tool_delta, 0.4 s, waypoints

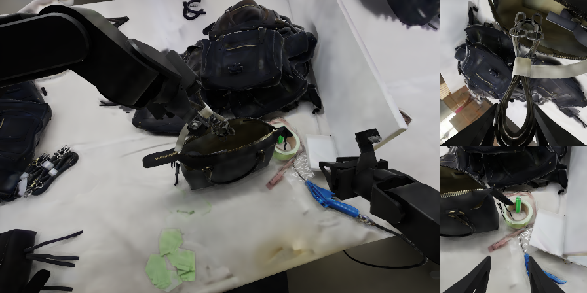R 263 427 195, -18 67 72, 97 0 24, 43. L -66 302 297, 31 78 54, -71 57 -41, 39. Base. Camera 675, -1 87 49, 100 1 0

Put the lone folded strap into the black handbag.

R500500500500500500501 L523466504510492512461 B500500498
